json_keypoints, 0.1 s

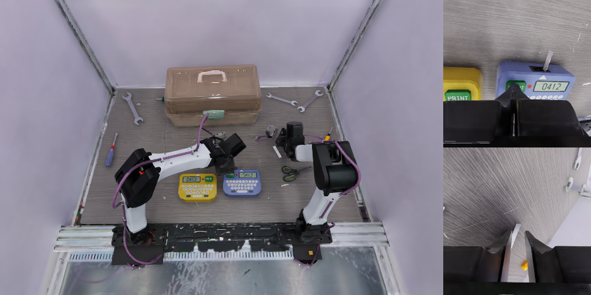R 414 -335 22, 73 -10 -68, 60 -38 70, 22. L 238 -31 69, 37 -15 -92, 15 -96 22, 0. Camera -171 -9 972, 50 1 -87, -1 -100 -1
{"right": {"points": [326.7, -322.5, 103.4, 401.4, -326.6, 7.2, 426.9, -342.7, 37.0]}, "left": {"points": [193.9, -12.7, 179.4, 239.3, -40.2, 71.3, 236.3, -20.9, 67.0]}}

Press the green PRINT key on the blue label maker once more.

{"right": {"points": [311.0, -311.8, 124.2, 384.8, -311.5, 27.1, 410.9, -329.9, 56.6]}, "left": {"points": [163.7, -4.5, 193.8, 216.2, -43.0, 92.5, 211.4, -25.1, 85.1]}}
